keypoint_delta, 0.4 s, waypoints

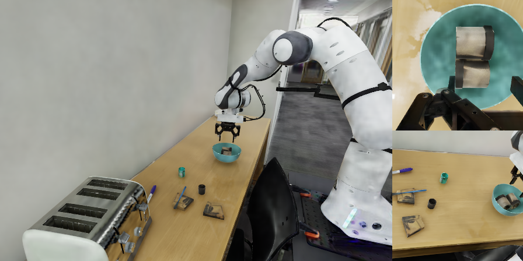R 188 493 1099, -1 100 -2, -98 -1 19, 74. Camera 607, 1 37 93, 100 -2 0

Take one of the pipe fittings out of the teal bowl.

R501553521496501506505500504
